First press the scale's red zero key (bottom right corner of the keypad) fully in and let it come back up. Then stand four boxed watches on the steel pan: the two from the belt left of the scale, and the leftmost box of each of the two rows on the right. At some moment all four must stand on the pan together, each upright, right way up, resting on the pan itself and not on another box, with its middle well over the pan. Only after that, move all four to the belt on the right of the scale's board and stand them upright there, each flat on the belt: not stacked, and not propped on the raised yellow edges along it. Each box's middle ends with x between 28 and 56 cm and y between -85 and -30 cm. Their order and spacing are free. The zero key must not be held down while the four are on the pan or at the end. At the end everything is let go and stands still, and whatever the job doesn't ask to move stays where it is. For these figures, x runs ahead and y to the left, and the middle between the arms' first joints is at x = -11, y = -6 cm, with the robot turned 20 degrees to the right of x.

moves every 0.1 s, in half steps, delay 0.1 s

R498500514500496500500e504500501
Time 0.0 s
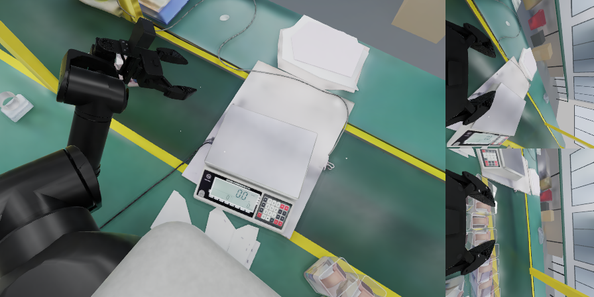C570 R601669210550558565578502438093e500661149 L481670366578558524529501404092e413660276

R494496550503484497500e519504503
R482494601507466495500e538506509
R464494643507450495500e556508514
R443494670505436494500e574506519
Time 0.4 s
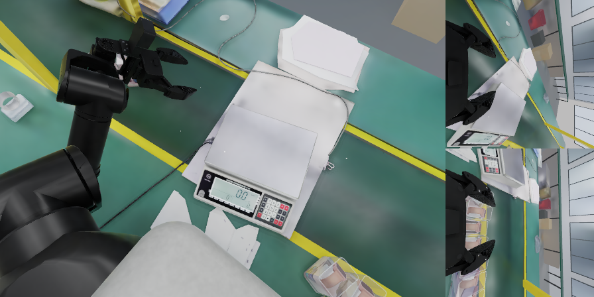C570 R599669224540555574587502451093e505661151 L481670366578558524529501404092e413660276

R417498682502426491500e584504522
R391512673496420489500e587498522
R369528649492416488500e590492522
R358550616486414488500e589486519
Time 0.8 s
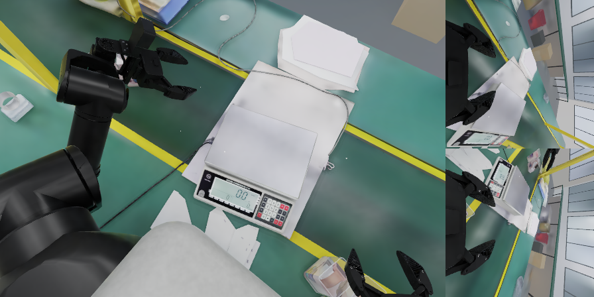C570 R580669259500554584600495503093e521661154 L481670366578558524529501404092e413660276

R361570573479418487500e587480519
R373584534474424488500e581476517
R393590498472432489500e572474512
R421590472472442489500e562474508
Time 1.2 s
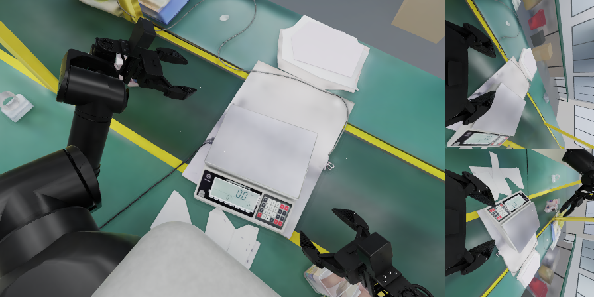C570 R553683271461566564582492557093e537658158 L481670366578558524529501404092e413660276

R444580457474452491500e550476503
R466562460480466493500e537480503
R484538473488480495500e523488501
R496516486494492498500e510494501
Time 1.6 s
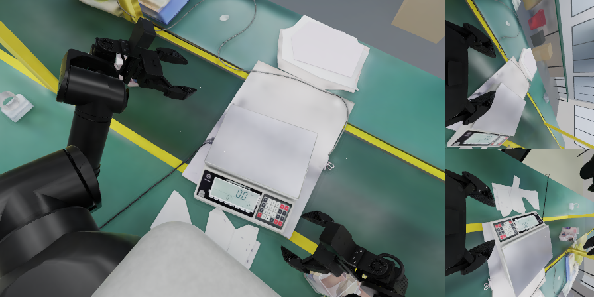C570 R542698264449577539561499580093e546654159 L481670366578558524529501404092e413660276

R501504496
hold
hold
hold
R497512503500500500460
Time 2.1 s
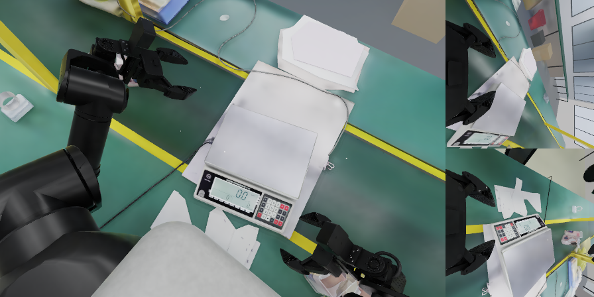C570 R541699263449578537559500581093e547653159 L481670366578558524529501404092e413660276

R495522509500500500460
R491528513500500500460
R488528514500500500460
R490528515500500500460
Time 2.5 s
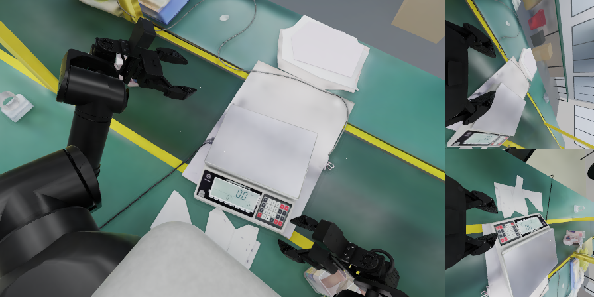C570 R541703265449578537559500581052e546654160 L481670366578558524529501404092e413660276

R490528515500500500460
R491526513502500501466e502500510
R492524512502500501481e502500510
R496516507500500500494
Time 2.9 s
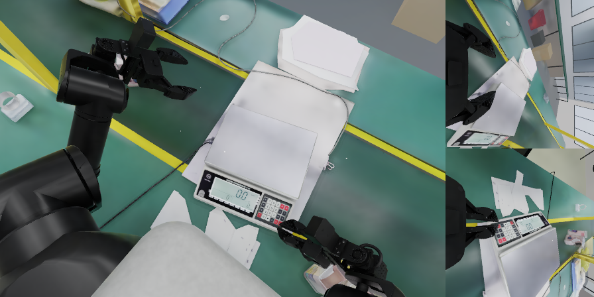C570 R539709267449577537559500581003e545655162 L481670366578558524529501404092e413660276

R501514508
R501512511
R501512508
R499506507
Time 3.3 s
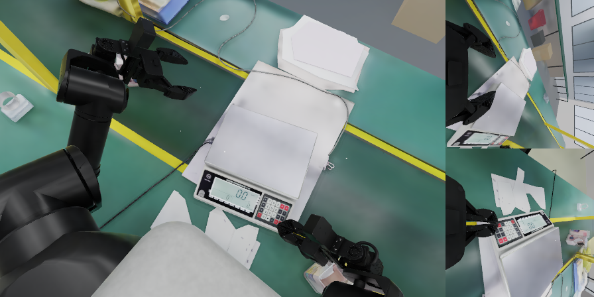C570 R539712269449578537559500581000e545655163 L481670366578558524529501404092e413660276

R503506505
R506506508
R505502507
R503502505
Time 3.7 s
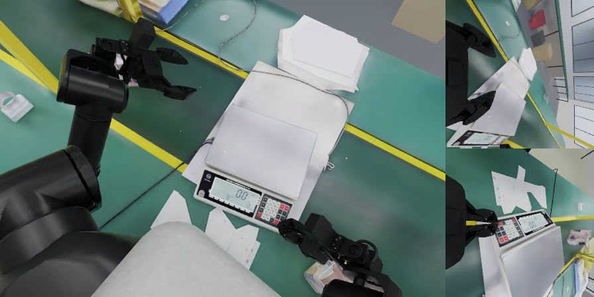C570 R540713269449578537559500581000e545655164 L481670366578558524529501404092e413660276

R505504507
R503504505
R503502505
R502502504
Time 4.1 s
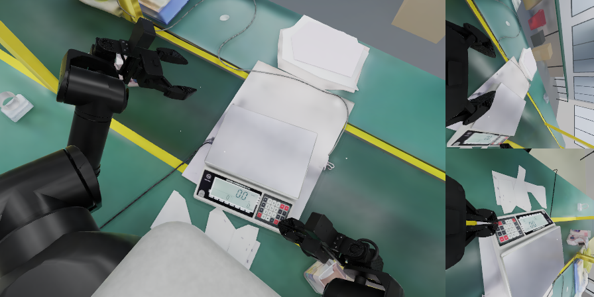C570 R540713270448577537559501581000e545655165 L481670366578558524529501404092e413660276

R502502504
R502502504
R502502504
R502502504
R503500505
R503500505
R502502504
R502502504
R502502504
R502502504
R501484498
R498466493
R497438485500500500540
R500420482500500500540
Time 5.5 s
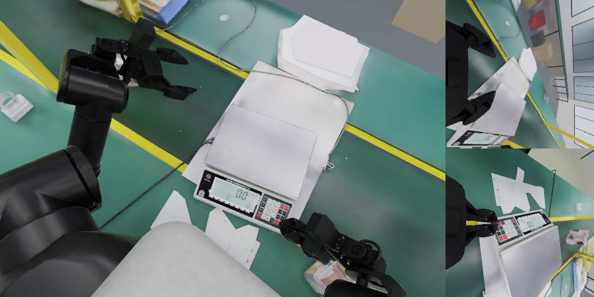C570 R540709269449578537559501581003e546654164 L481670366578558524529501404092e413660276

R503410484501500498540
R504410483503500500540
R503426487503498500540
R505444491501500498540e532476488
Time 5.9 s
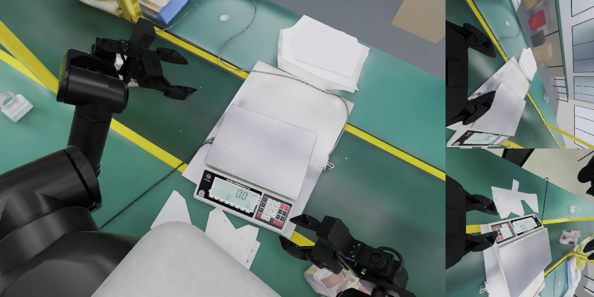C570 R540692265449578537559501581054e549652161 L481670366578558524529501404092e413660276

R503470497501500498532e525480492
R503490500501500498519
R499500502500500500509
hold
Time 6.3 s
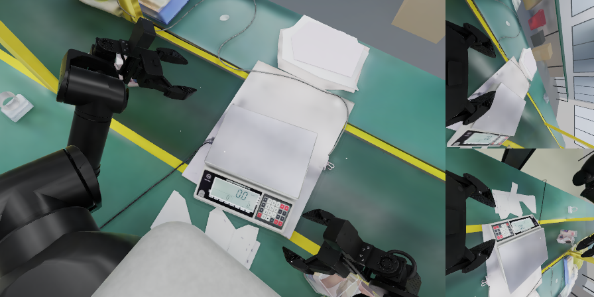C570 R541687264449578537559500581091e552649159 L481670366578558524529501404092e412660276

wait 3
L500502503e500500503
L495510512500502503500e498496511
L492522525501504508500e495494525
L486532538500506513500e493488539
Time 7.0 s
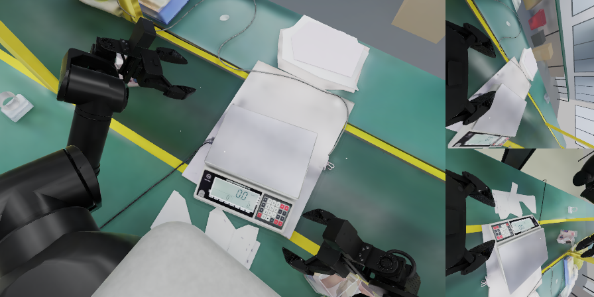C570 R541687264449578537559500581093e552649159 L480671367578558524529501404092e412660277

L481540547500510516500e492484549
L472548557500510521500e490480557
L462554562500510524500e489474562
L453554567499510526500e489468567
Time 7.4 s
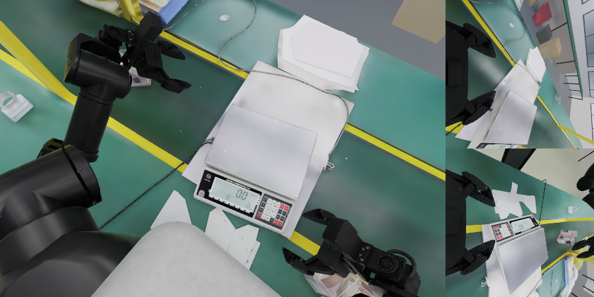C570 R541687264449578537559500581093e552649159 L475680378571568519522505403092e410656287

L439554571496510529500e488462572
L426548571497510531500e490456573
L413544570495510533500e490452570
L403536567495508533500e489448567
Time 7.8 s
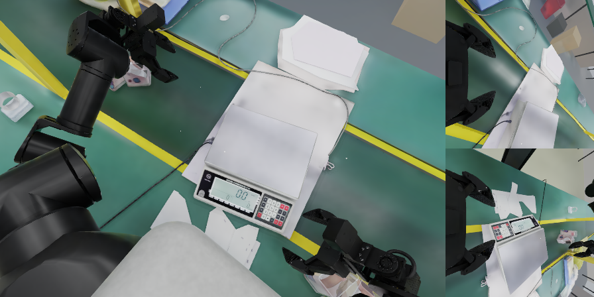C570 R541687264449578537559500581093e552649159 L463690391556582513513507401092e408648301

L391526562494506532500e489444562
L386516553494504532500e490442557
L383506547492502530500e491444550
L386498537492502528500e493444544
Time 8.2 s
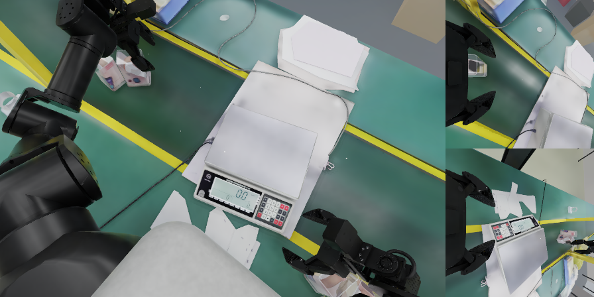C570 R541687264449578537559500581093e552649159 L441695403537593507507505400092e406637313

L393492529493500523500e494450537
L404488520493498520500e494456529
L420486513494498516500e496462523
L440488509497498513500e497472516
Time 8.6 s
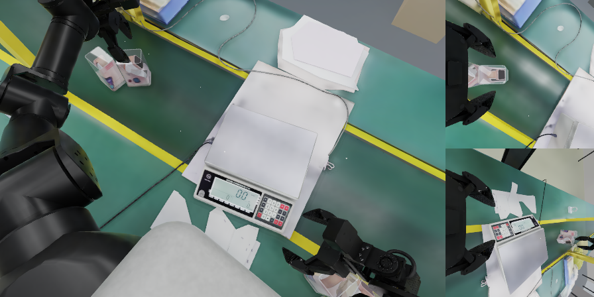C570 R541687264449578537559500581093e552649159 L421694408522598502506501400092e405628320

L465492504498498509500e498484509
L486496501e499492504
L494498500
hold
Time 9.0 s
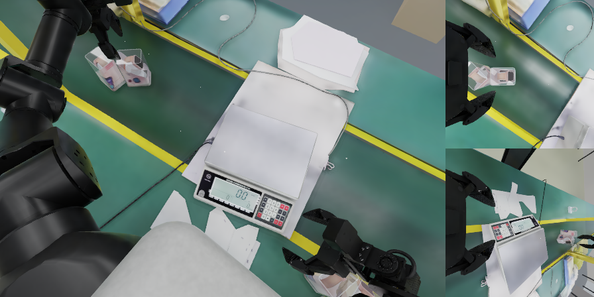C570 R541687264449578537559500581093e552649159 L415692409517599501507500400092e404625321

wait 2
L504506498500500500494
L511512496500500500494
L516518493498500499495
L518518492
